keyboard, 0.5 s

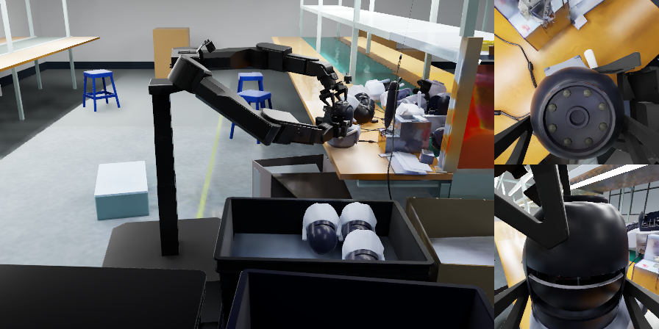R 395 542 2023, 63 -15 76, 77 0 -64, 96. L 399 478 2050, 38 87 -32, -66 1 -75, 90. Base. Camera 658, 0 34 94, 100 0 0

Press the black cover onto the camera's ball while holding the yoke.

R> a1 x12 L> a1 f10 w3 x11
